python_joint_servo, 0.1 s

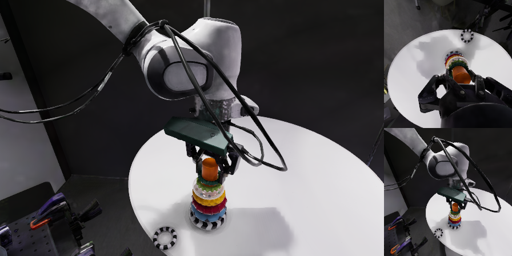R joints -24 11 -1 -127 1 139 -36, 497 -228 153, 0 0 -100, -21 98 0, 65. Camera 193 -486 503, 60 64 -48, 73 -68 0
arm.servo_j([-0.415, 0.189, -0.017, -2.222, 0.011, 2.421, -0.633])
arm.gripper.move(0.065)

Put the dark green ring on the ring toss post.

arm.servo_j([-0.414, 0.188, -0.017, -2.230, 0.011, 2.428, -0.623])
arm.gripper.move(0.088)
